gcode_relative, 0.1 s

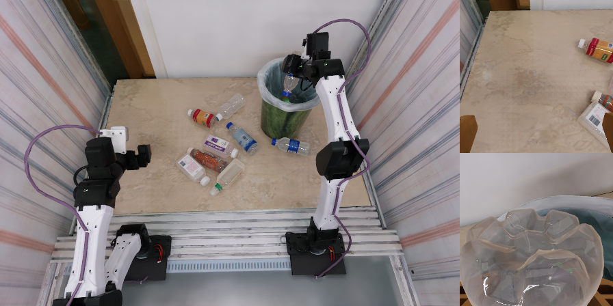R 555 -246 311, 75 12 -65, -10 -95 -30, 50. L 257 313 263, 82 3 -57, 4 -100 0, 92. Camera -161 -1 969, 49 -1 -87, -2 -100 0

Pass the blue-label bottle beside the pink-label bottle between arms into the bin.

T1 G91 G1 X1.0 Y4.1 Z-25.2 A0.4 B2.6 C-0.4 S9.0
T2 G91 G1 X0.0 Y0.0 Z0.0 A0.0 B0.0 C0.0 S92.7
